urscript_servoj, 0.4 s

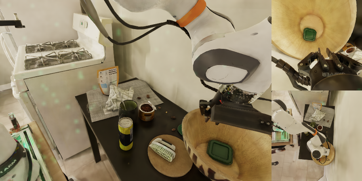R joints -23 29 -16 -100 34 130 -86, 583 -374 174, 28 16 -95, -45 89 2, 32. Camera 131 -425 522, 60 60 -54, 72 -70 2
servoj([-0.4081, 0.5006, -0.2799, -1.7398, 0.5902, 2.2727, -1.4987])
rq_move(162)

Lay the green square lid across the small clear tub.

servoj([-0.3166, 0.6394, -0.3464, -1.7096, 0.5266, 2.4348, -1.2707])
rq_move(163)
